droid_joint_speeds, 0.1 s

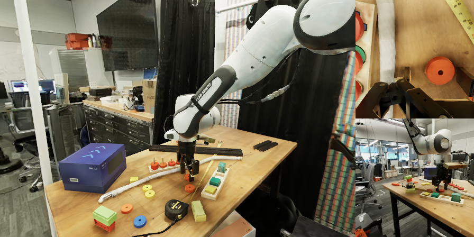R joints -5 17 5 -121 -1 138 -74, 574 3 9, 0 0 -100, -97 26 0, 62. Camera 115 474 432, 71 -66 -25, -68 -73 -3

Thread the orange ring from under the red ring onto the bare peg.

[-0.01, 0.01, 0.00, 0.00, -0.01, 0.01, 0.00, 0.25]
